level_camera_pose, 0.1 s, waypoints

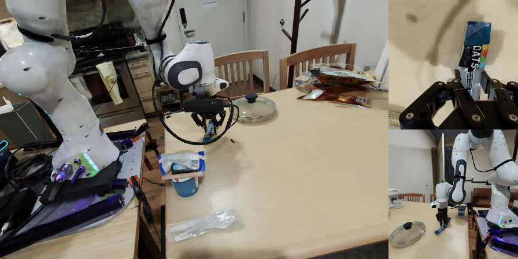R -10 455 668, -1 100 1, -97 -1 23, 36. Camera 475, -10 54 83, 98 17 0
R497614417499600501403499523036

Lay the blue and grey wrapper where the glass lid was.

R498614417500600501403500525060
